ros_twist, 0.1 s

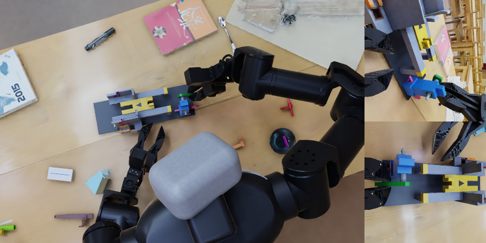R 376 -113 78, 8 49 -87, 99 -16 0, 8. L 316 38 42, 69 -59 -42, -65 -76 0, 28. Camera 96 24 1403, 15 -6 -99, -35 -94 0

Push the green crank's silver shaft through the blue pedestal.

right_twist: {linear: {x: -0.021, y: 0.003, z: 0.000}, angular: {x: 0.00, y: 0.00, z: 0.00}}
right_gripper: {position: 0.000}
left_twist: {linear: {x: 0.000, y: 0.000, z: 0.000}, angular: {x: 0.00, y: 0.00, z: 0.00}}
left_gripper: {position: 0.030}
